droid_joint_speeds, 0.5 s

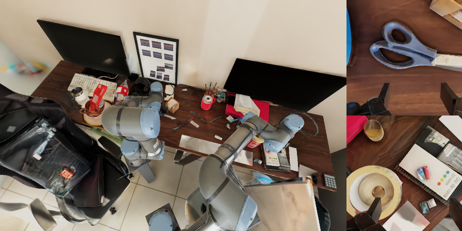R joints -73 -127 -63 -66 87 13, 807 -127 214, 25 1 -97, 5 -100 0, 87. L joints -31 -86 -139 -49 91 8, 278 443 54, -4 -5 -100, 77 -63 0, 67. Camera 77 -209 1194, 22 45 -86, 90 -45 0

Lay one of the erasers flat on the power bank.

[-0.08, -0.06, -0.01, 0.01, 0.10, -0.46, 0.00, 0.00, 0.00, 0.00, 0.00, 0.00, 0.00, 0.24]
